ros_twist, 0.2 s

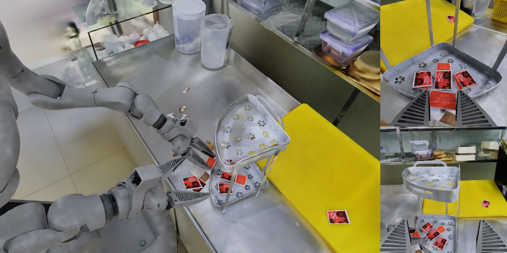R 330 -258 318, 92 0 -38, -2 -100 -3, 119. L 481 -139 106, 47 -60 -64, -78 -62 1, 48. Camera 126 -553 983, 34 53 -78, 84 -54 0

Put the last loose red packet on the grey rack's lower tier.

right_twist: {linear: {x: 0.000, y: 0.000, z: 0.000}, angular: {x: 0.00, y: 0.00, z: 0.00}}
right_gripper: {position: 0.119}
left_twist: {linear: {x: 0.131, y: -0.166, z: -0.046}, angular: {x: 0.00, y: 0.00, z: -0.01}}
left_gripper: {position: 0.045}
